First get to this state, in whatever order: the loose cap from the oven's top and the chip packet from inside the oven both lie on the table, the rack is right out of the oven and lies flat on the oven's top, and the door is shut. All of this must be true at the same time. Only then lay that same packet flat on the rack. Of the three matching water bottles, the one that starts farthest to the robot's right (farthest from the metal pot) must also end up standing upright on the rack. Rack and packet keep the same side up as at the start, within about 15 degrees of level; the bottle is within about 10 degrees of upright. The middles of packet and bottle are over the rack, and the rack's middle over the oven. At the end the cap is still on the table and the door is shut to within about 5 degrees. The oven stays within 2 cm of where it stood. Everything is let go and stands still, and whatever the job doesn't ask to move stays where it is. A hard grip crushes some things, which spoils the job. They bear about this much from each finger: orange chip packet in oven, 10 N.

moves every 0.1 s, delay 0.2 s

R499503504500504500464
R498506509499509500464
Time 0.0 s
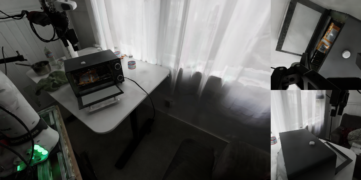C539 R415562406497600508422493562087e363477294

R497511517499516500467
R496515525498521500476
R496517530498524500485
R496517533498526501494
R497517535499527502500
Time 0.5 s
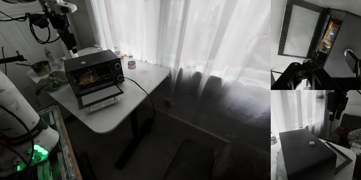C539 R414566409499600506431495572054e364476297

R497516536499528502500
R496516536499528502500
R495516536499528502500
R495516536499527502500
R496515534499525502500
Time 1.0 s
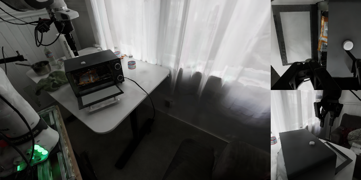C539 R412573418501600504458497591051e367473308

R498511527499519502500
R500509524499517501500
R501507521499515500500
R502506520499514500500
R502504516499510499500
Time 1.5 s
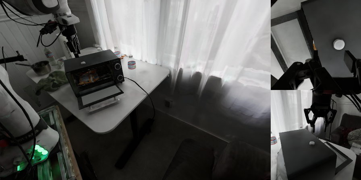C539 R409578427499600502483498599051e372471318

R503503515499509499500
R503503514499508499500
R503503514500509499500
R503502513500507499500
R503502512500506499500
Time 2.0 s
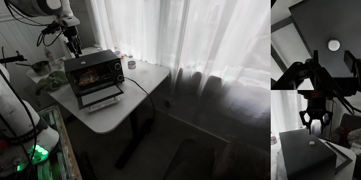C539 R408580430498600501496499600051e375470323

R503502511500506499500
R503501509500505499500
R504500508500503498500
R504499507
R504498506
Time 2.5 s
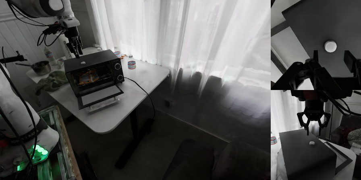C539 R408582432498600500502500600051e377470325

R504498506
R504498505
R504498505
R502499503
R501500502
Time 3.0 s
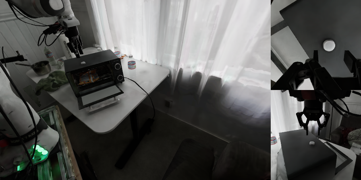C539 R409582433499600501503499600051e377470326

hold
hold
hold
hold
hold
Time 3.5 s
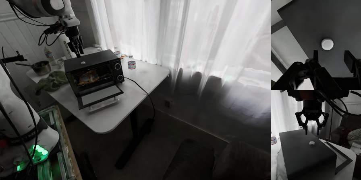C539 R409582434499600501503499600051e378470327

R500510500
R500518500
R500521500
R500524498
R500522497
R500520497
R500517497
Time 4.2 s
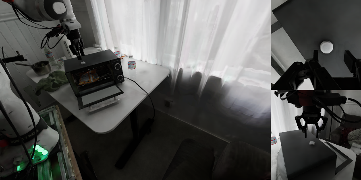C539 R409586435499600501503499600051e380470329

R500515496
R501511496
R501510496
R501511496
R501512496
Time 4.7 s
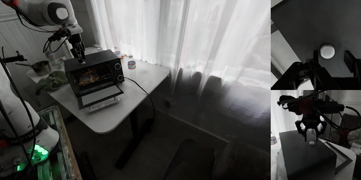C539 R409591435499600501503499600051e383470331

R501511495
R501508495
R501506495
R501504495
R500503495
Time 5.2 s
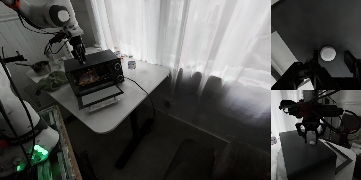C539 R409594435499600501503499600051e385470333

R500503495
R501503496
R501501497500501500460
R501500498500500500460
R501499499500500500460
R501498499500500500460
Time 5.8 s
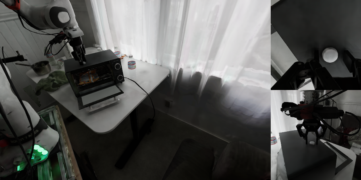C539 R409595435499600500503500600044e385470333

R500499499500500500469
R500499498500500500473
R500499499500500500472
R500499499500500500473
hold
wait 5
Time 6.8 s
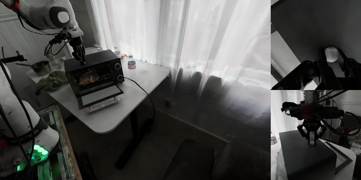C539 R409594434499600501503499600027e384470332

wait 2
R499486499
R500471499
R512466495500504501490
R524464491500507501490
R525472490500507501490
R531483488499509501490
R535491486499511502490
R540496485499513503490
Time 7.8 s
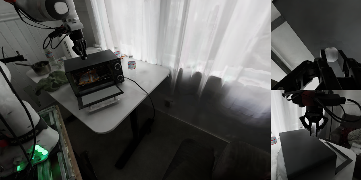C539 R416585432501600501512498599027e379470328

R532499488499511503490
R533500488499512502490
R533501488499513502490
R538501486499515502490
R532502488499512502490
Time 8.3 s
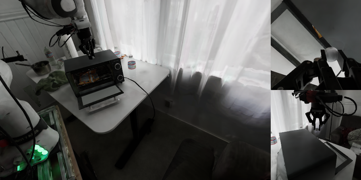C539 R430583427501600501525498597027e380470327

R534503488499513502490
R536503488499513502490
R541503487499515501490
R535503491499512501490
R538503492499512501490
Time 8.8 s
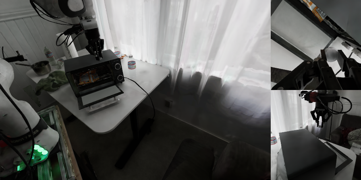C539 R444583421500600502541498591027e382470327

R541503492499513501490
R547504491498514501490
R540504494498512501490
R541505494498512501490
R542505493499513501490
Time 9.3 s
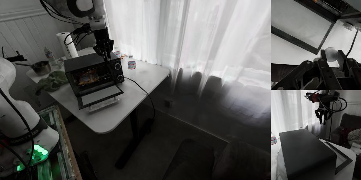C539 R457583415500600502556498583027e386470328

R547505490499515501490
R539505493499512501490
R540510493499513501490
R541516493498515501490
R540517494498515501490
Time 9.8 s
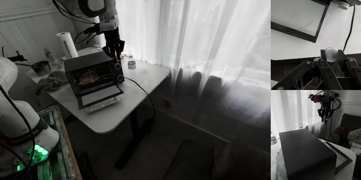C539 R471583410500600502568498573027e393470330

R539527495499516501490
R538535496500517501490
R531534499499515500490
R524541501499514500490
R518546503499514500490
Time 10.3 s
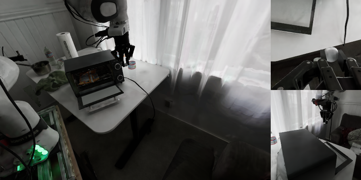C539 R483589405500600502581499558027e402472332

R515549504500514500490
R511553504500514501490
R508556503499514501490
R505558503499514500490
R503548504499510500490
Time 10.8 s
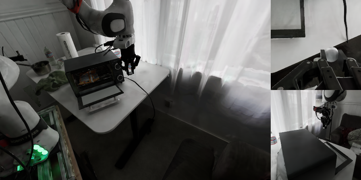C539 R488603404500600502590499543027e413475335

R502549505499510500490
R502550505499511499490
R502554504499512499490
R501545504499509500490
R501545504499509500490
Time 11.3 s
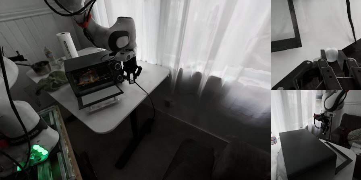C539 R488619404500600501596500529027e423480338

R502543504499509499490
R503541505499508499490
R503533505499506499490
R504530505499503499490
R505527505499502499490
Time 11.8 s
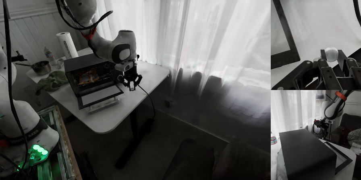C539 R488632404500600501598500518027e431485342

R504526505
R504525505
R503524505
R503519505
R503518504
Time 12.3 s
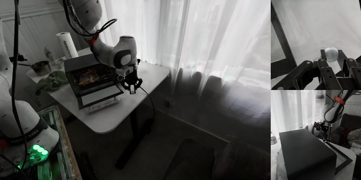C539 R488639404500600501599500515027e434488344

R503518504
R503519504
R503520504
R503517504
R503515504
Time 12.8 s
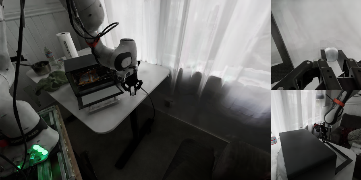C539 R488641404500600501599500515027e436490346

R503512504
R503511504
R502511503
R502511503
R501510503500500500522
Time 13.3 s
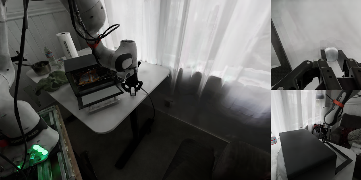C539 R488643404500600501599500515027e437491346

R501508503500501500522
R502504501500501500522
R502501500500500500516
R501499500500500500507
R500498500
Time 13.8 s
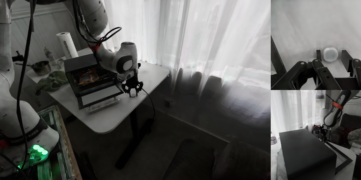C539 R488646405500600501599500514046e438493348

R499498499
R498498499
R498498499
R498498499
R498498499
R498498499
R498498499
R498498499
R498498499
R498498499
R498498499
R498498499
R498499499
R498499499
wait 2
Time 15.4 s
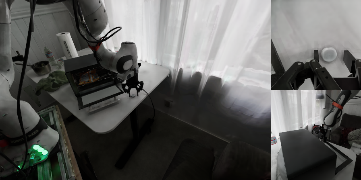C539 R489646405500600501599499514050e438493348

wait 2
R500486500
R500472500
R498452500501501501500
R496438498502502502500
R489442495504505506500
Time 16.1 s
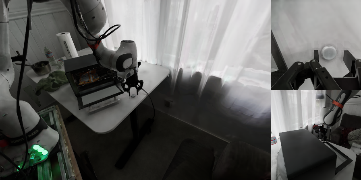C539 R489642406500600500599500514050e436491347

R482452492506508510500
R475468490508511514495
R471481490509514517495
R470488491510515518491
R470490492511516519495
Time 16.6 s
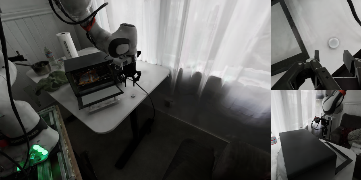C539 R483624406490599506599510504046e426481340

R470489494511516519490
R471488495512517518495
R472486495512517518489
R472486495511517517494
R472485495511517517490
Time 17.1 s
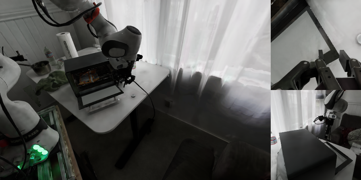C539 R470620403469592522592535485034e422479335

R472485495511517517495
R473485496512517517490
R474485495512518517494
R474485495512518517491
R475485495511518517495
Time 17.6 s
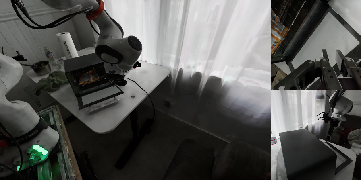C539 R457616401454579541575559471019e419476331

R474487496511518517490
R473489498511519517494
R470496505511519516490
R467503510511518515494
R476505509508514511500
